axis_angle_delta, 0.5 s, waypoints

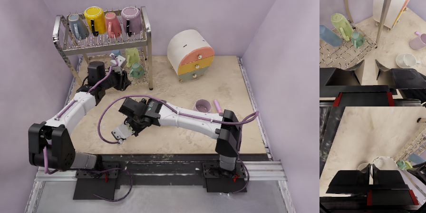R 196 101 155, 17 38 -91, 71 60 38, 7. L 407 174 196, 72 -53 -44, -58 -81 3, 34. Camera -114 10 858, 49 -1 -87, 0 -100 1

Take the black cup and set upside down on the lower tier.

right position: 2.5 -3.5 1.0; rotation: -0.49 -0.85 0.20 29.9; gripper: 0.0
left position: -3.0 -3.0 4.0; rotation: -0.18 0.96 0.21 13.1; gripper: 5.6
